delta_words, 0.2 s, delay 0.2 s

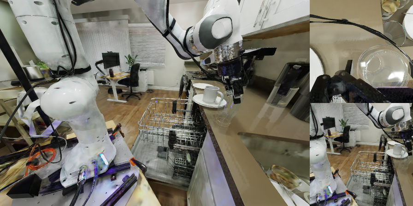R 336 172 383, 36 92 -13, -33 0 -94, 88. Camera 304, 0 45 89, 100 0 0

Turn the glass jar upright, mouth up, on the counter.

R left 24 up 22 away 9 tipnear 4 tipright 10 open 1
